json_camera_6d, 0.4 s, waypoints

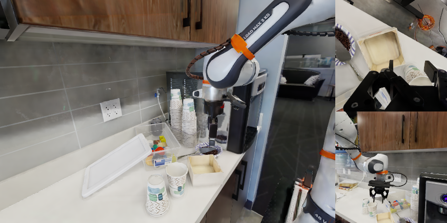R 175 115 611, 3 97 24, -23 24 -94, 59. Camera 527, -4 -94 -33
{"arm": {"position": [0.175, 0.115, 0.611], "rotation": [0.973, 0.029, -0.230, -0.230, 0.241, -0.943], "gripper": 0.059}}

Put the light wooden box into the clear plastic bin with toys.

{"arm": {"position": [0.170, 0.211, 0.626], "rotation": [0.997, -0.062, 0.053, 0.071, 0.324, -0.943], "gripper": 0.036}}
